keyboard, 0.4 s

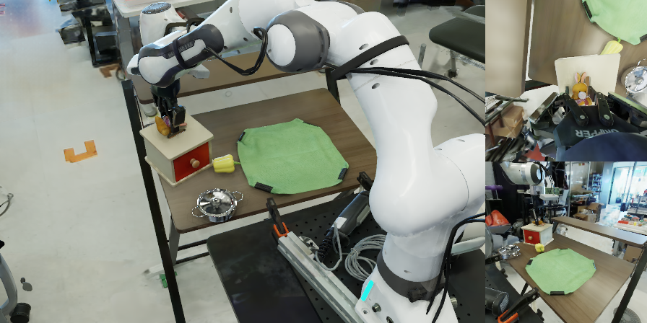R -198 915 1130, 0 100 0, 57 0 -82, 51. Camera 1044, 0 68 73, 100 0 0

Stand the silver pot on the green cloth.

> f1 x1
